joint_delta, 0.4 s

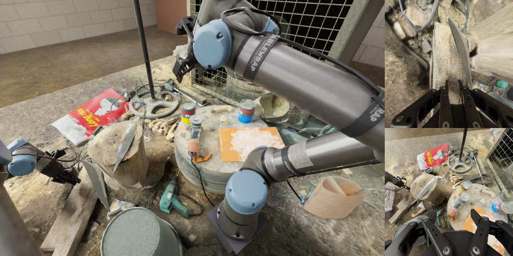R joints -73 -54 -112 -78 84 15, 373 -387 625, 47 2 -88, 1 -100 -1, 88. L joints -85 -140 -85 -60 72 35, 646 162 100, -21 -36 -91, -42 -81 42, 26. Camera -135 -40 919, 61 -43 -66, -59 -81 -1

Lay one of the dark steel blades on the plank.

L517466565413429515499
